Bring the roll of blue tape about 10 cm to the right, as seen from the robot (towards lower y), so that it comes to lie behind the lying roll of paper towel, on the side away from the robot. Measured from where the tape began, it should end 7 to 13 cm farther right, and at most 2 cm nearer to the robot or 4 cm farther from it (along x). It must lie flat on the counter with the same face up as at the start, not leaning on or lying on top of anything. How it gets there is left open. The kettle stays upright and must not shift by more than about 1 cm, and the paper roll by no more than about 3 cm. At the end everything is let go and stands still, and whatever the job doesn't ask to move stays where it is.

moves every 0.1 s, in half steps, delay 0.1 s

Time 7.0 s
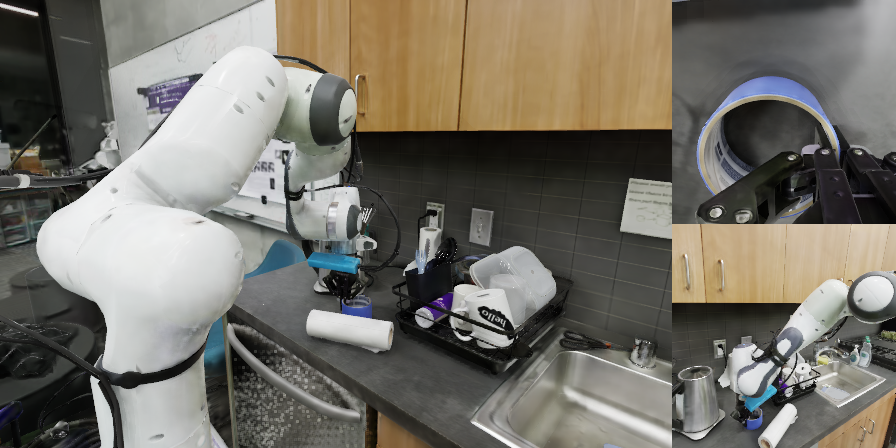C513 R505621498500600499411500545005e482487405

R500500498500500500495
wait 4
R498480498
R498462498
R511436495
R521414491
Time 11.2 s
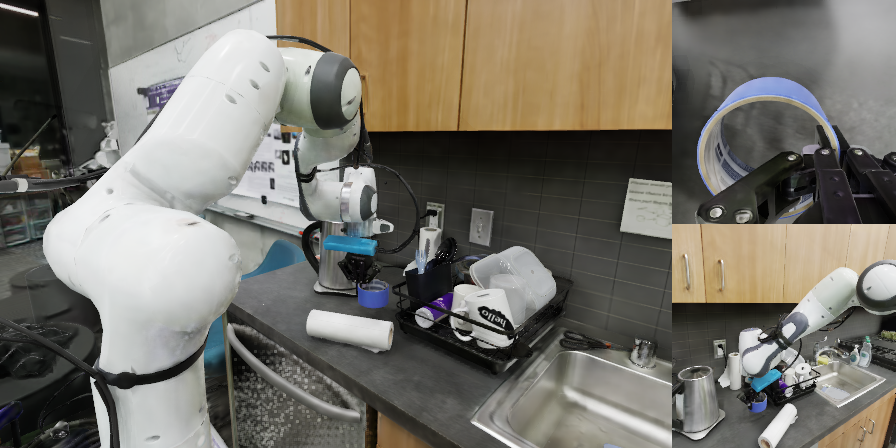C513 R519609495501600500411501547005e484482400

R549540499
R536544501
R524546503
R515544506
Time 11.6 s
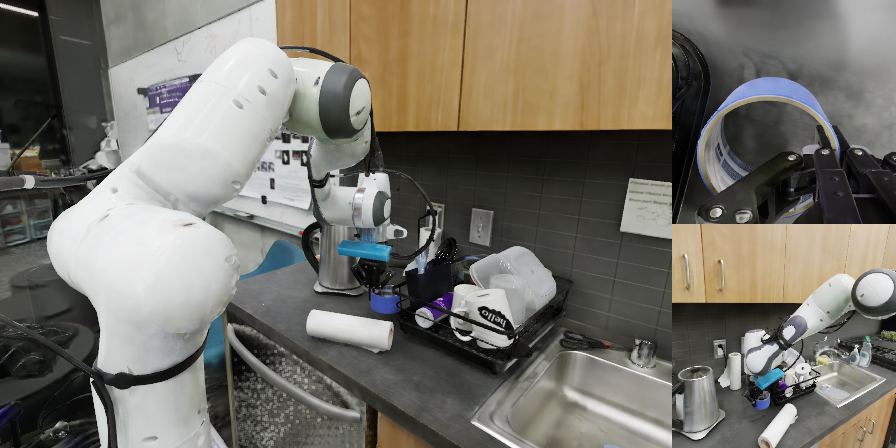C513 R525613494500600499411500547005e487485400

R509538507
R509534507
R509530507
R509530509
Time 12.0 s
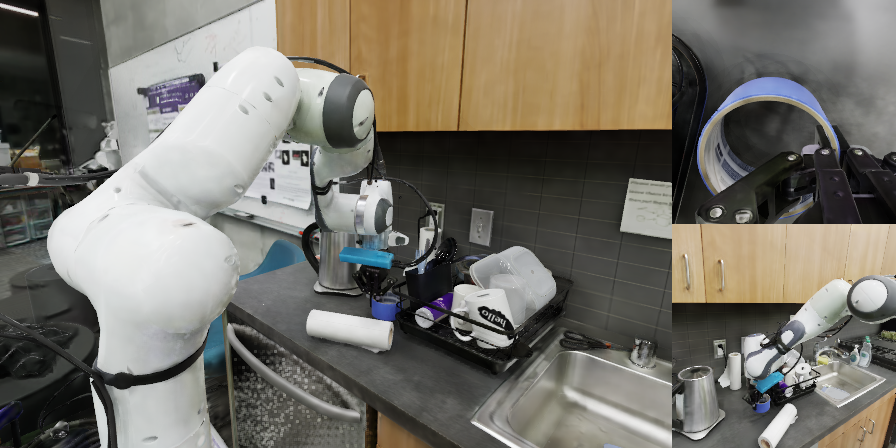C513 R525617494499600498412500547005e488488402

R509530509
R511530510
R511524508505496497495
R511518508505496497495
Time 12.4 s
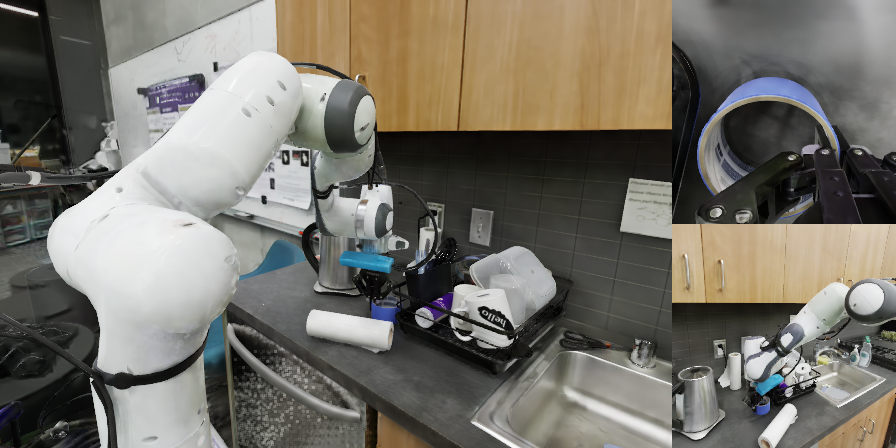C513 R525620494498600499412499547005e489490402

R509512507
R509510507
R509508507
R507508505
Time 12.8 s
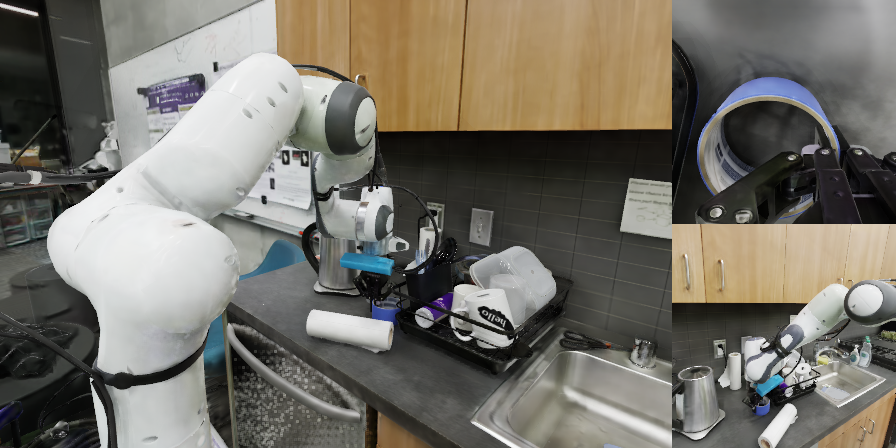C513 R526621494499600500411499546005e489490402

R506508503
R504506503
R502504502
R502504502
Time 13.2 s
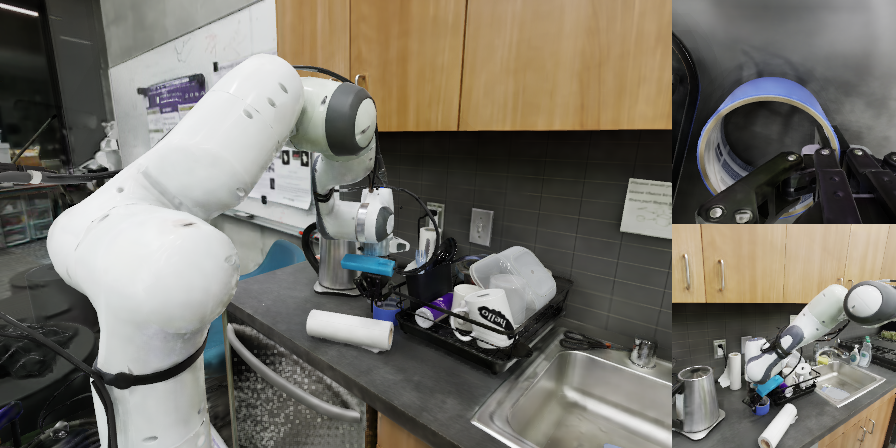C513 R526621495499600500411499545005e489491403

R502504500
R502504500500500500529
R502504500500500500529
R502502500498500500527
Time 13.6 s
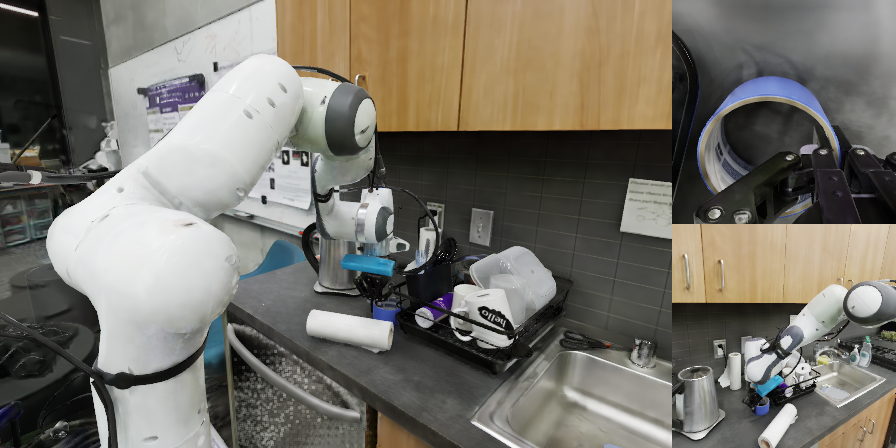C513 R526622495500600501411499545018e489491403

R500498498498500500517
R500466498498500500507
R498436498
R493396493498500500516
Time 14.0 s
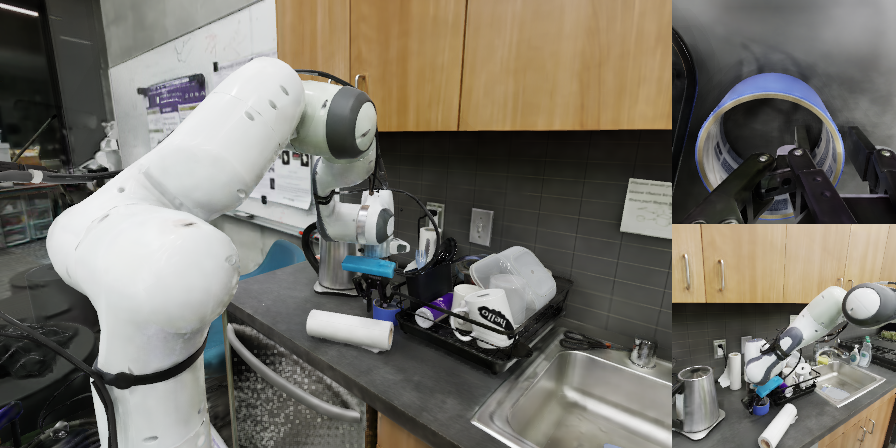C513 R527621496500600501411500545035e489490403

R484360484496500501516
R457346464495500503540
R431346442495500503540
R432390436495502505538
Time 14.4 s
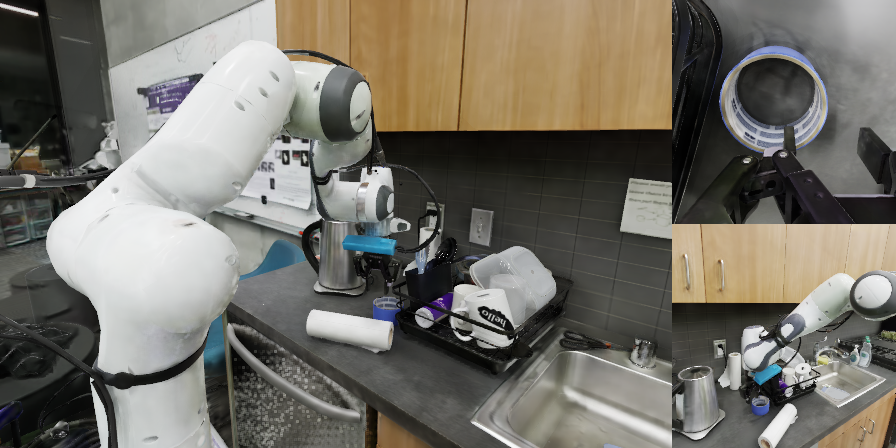C513 R527603498503600502410501544057e486483399

R444434438495504507532
R461470446495506507523
R472490456495506507513
R477496464497506508500
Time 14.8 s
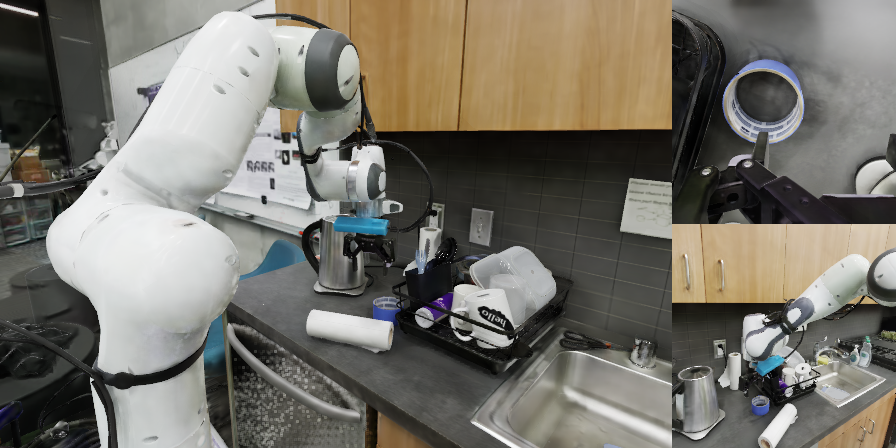C513 R522595494503600501410502543089e482475395

R478494471497506508500
R481488477497504506500
R486486484
R491488491
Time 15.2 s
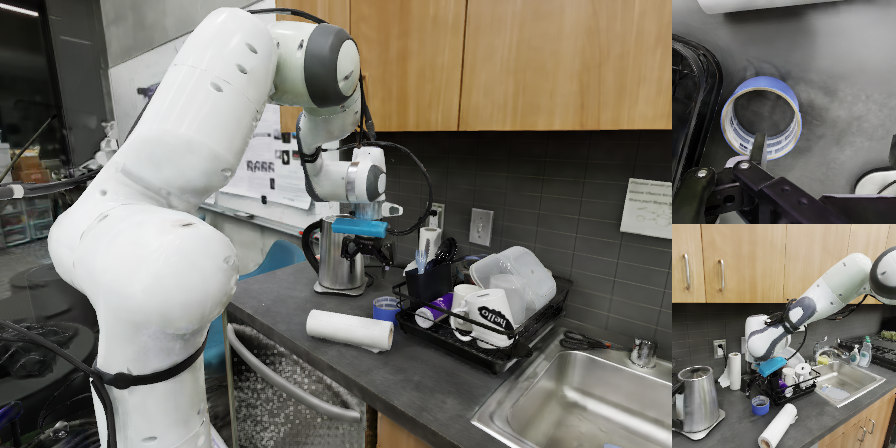C513 R520595491500600500410500545089e482473393

R495494495
hold
R502504502
R502506502
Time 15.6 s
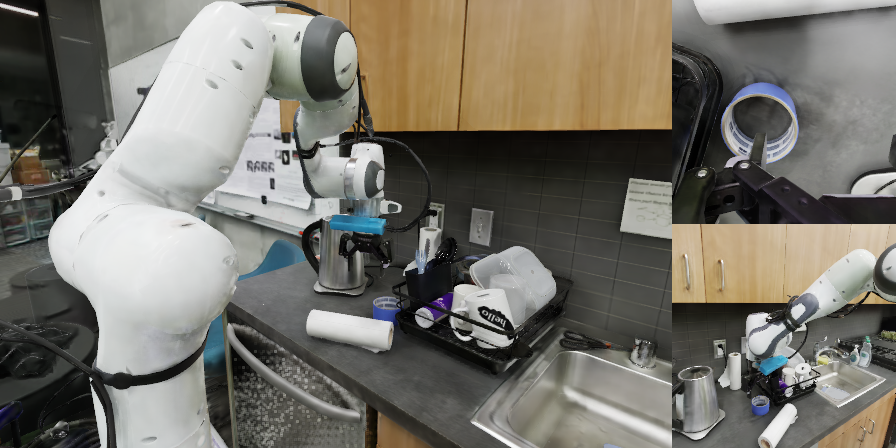C513 R519594490500600500410500545089e481472392

R503504505
R503504505
R503504505
R501504504
R501504504
R501504504
R501504504
R501504506
R503502506
R503500506
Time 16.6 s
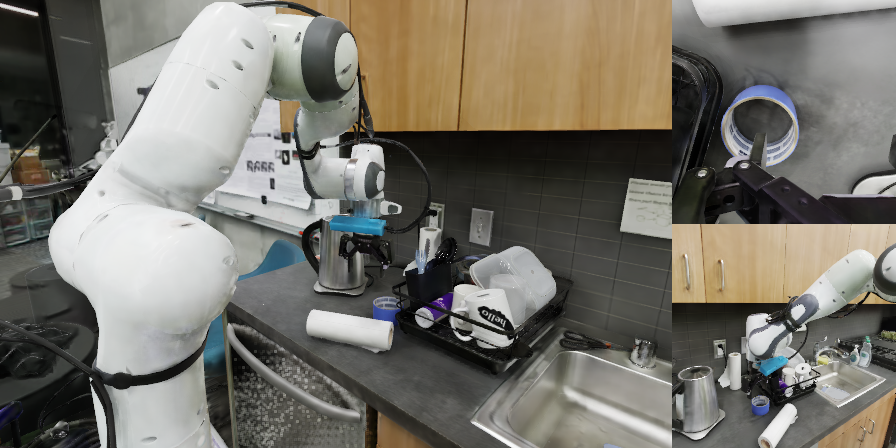C513 R519595490499600499411500545089e482472392

R503500506
R501500504
hold
hold
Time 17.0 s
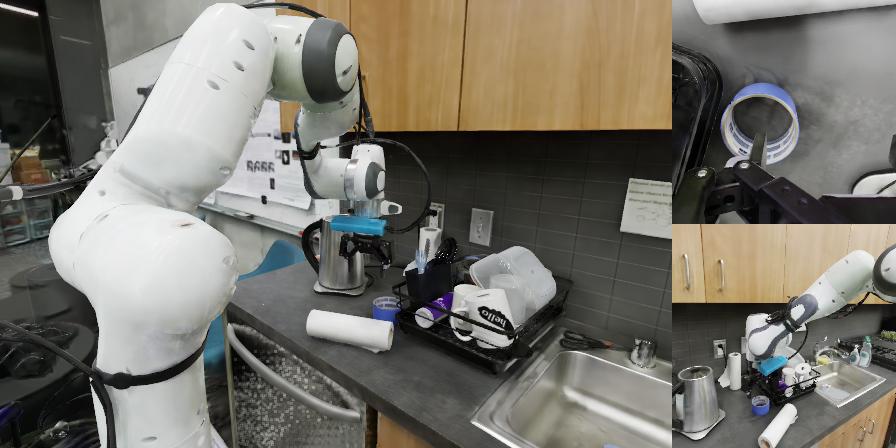C513 R520595490499600500411500545089e482472393

hold
hold
hold
hold
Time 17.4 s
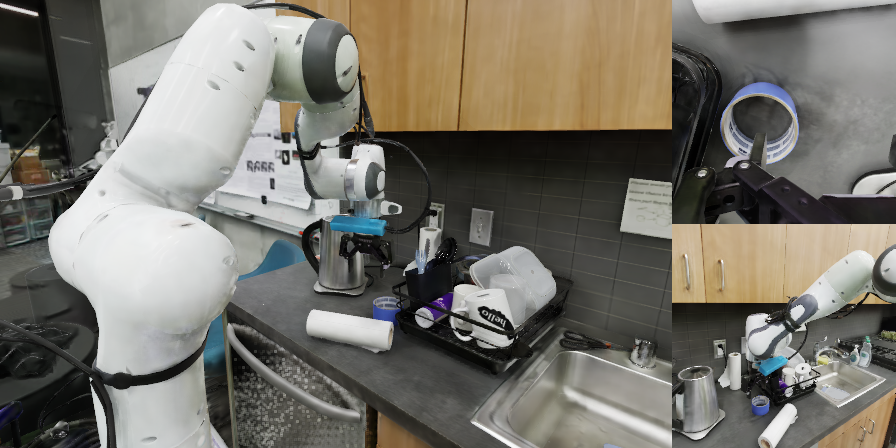C513 R520595490499600500411500545089e482473393

hold
hold
hold
hold
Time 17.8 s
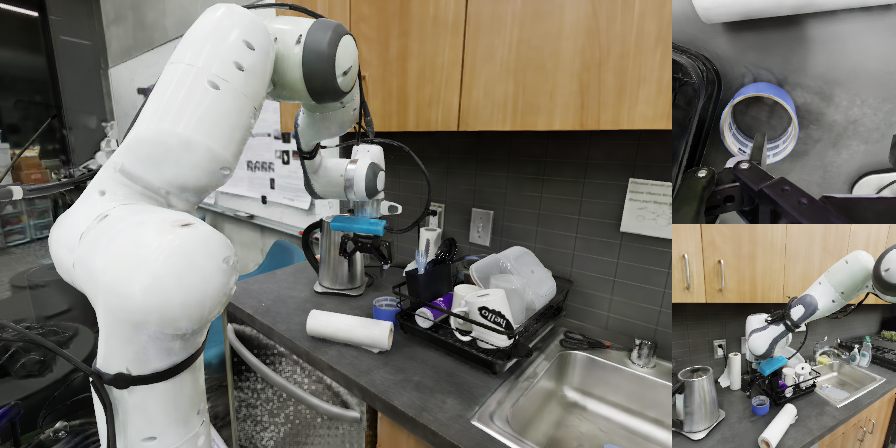C513 R520595490499600500411500545089e482473393

hold
hold
hold
hold
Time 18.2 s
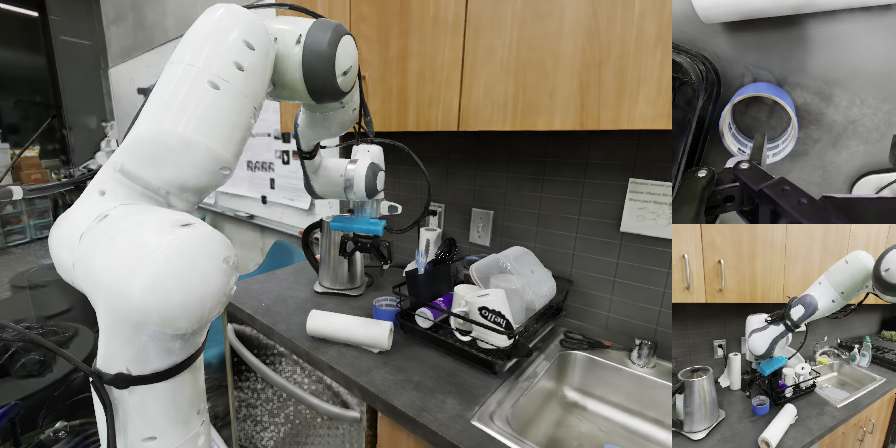C513 R519595490499600500411500545089e482473393

done
